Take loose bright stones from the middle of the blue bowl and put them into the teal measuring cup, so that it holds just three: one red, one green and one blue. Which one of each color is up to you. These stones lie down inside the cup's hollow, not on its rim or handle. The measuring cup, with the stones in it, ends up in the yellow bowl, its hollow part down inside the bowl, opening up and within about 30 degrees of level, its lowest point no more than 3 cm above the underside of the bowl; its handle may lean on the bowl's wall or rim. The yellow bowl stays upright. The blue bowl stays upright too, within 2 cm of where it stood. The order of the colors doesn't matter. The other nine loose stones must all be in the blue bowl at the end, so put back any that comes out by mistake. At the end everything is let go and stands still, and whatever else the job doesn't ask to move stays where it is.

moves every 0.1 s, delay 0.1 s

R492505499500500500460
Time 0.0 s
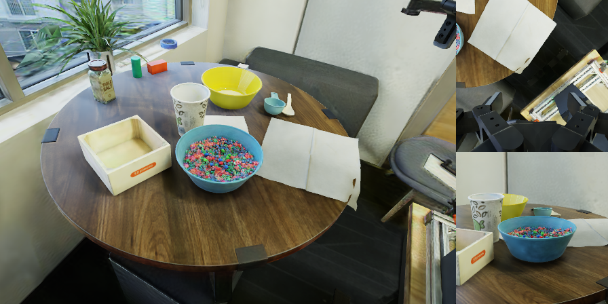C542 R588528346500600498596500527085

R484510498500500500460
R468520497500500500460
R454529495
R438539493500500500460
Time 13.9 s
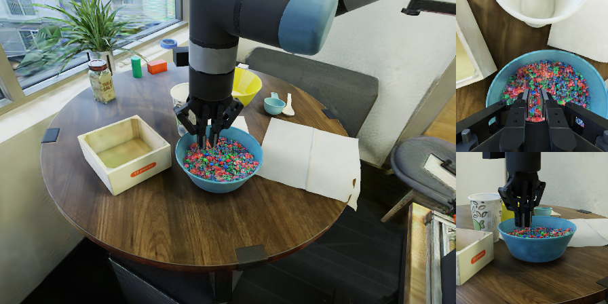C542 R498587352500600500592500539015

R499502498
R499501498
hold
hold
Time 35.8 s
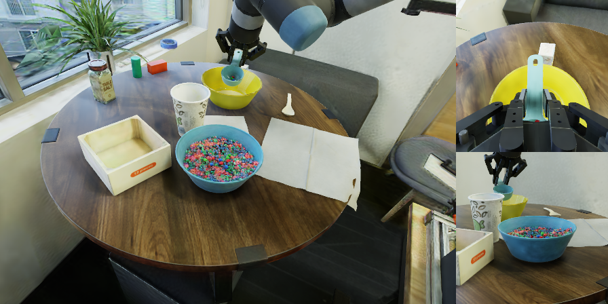C542 R513575430495585552598514486022

R498499500
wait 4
R500508500
R500516500
R500526500
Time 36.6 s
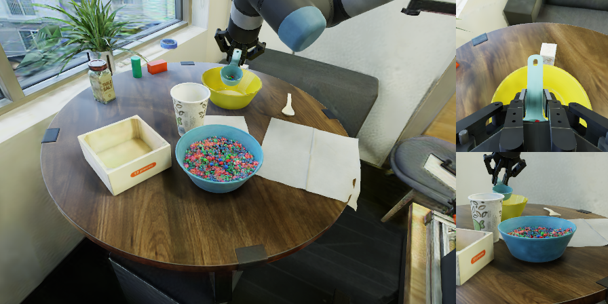C542 R512575430495585553598514486022

R500535500
R501536500
R501534500
R501529499
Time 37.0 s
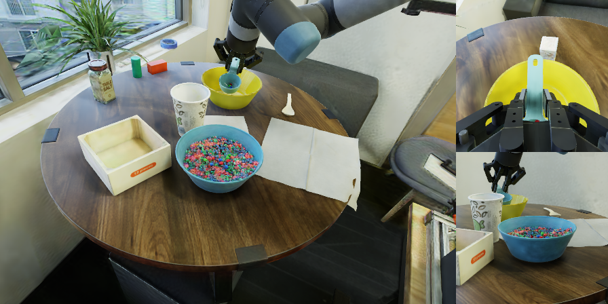C542 R512582430495585553598514487022

R501524499
R502520499
R502517499
R502512499
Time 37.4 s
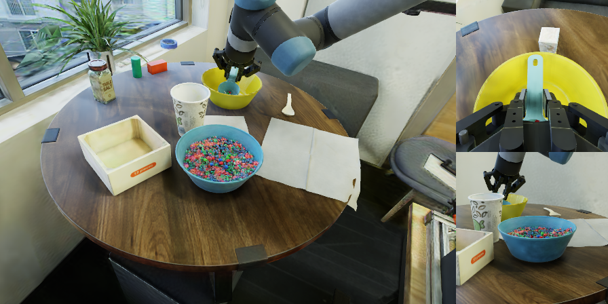C542 R512588430495585553598514487022

R502509499
R502506499
R501504499
R501503499
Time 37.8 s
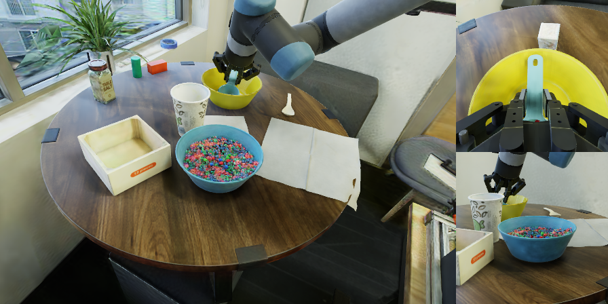C542 R512590430495585553598514487022

R501502499
R501502499
R501502499
hold
hold
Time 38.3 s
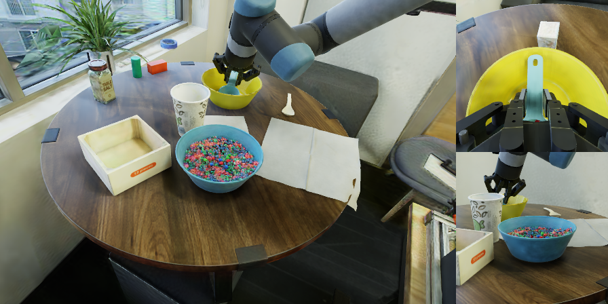C542 R512590430495585553598514486022

hold
hold
R500499501500500500515
R500500501500500500515
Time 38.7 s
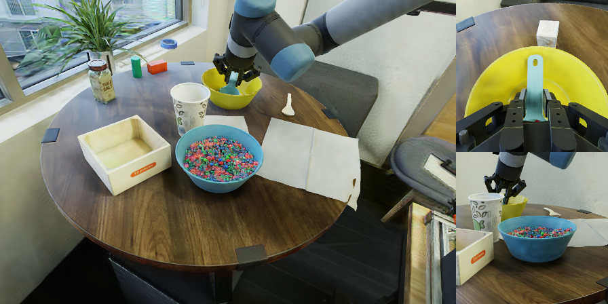C542 R512591430495585553598514486022

R500500501500500500515
R500500501500500500515
R500500500500500500508
hold
